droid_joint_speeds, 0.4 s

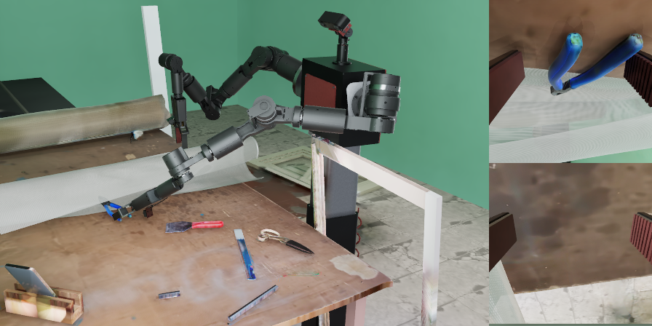R joints -70 61 125 -111 45 143 16, 428 -439 108, -4 -1 -100, 2 -100 1, 86. L joints -12 94 105 -37 75 40 -85, 737 -59 13, 47 -69 -56, 83 55 1, 79. Camera 940 1736 842, -32 -88 -34, -94 34 0

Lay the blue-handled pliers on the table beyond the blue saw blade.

[0.00, 0.00, 0.00, 0.00, 0.00, 0.00, 0.00, 0.00, -0.01, -0.03, -0.09, -0.03, 0.05, 0.02, 0.07, 0.07]
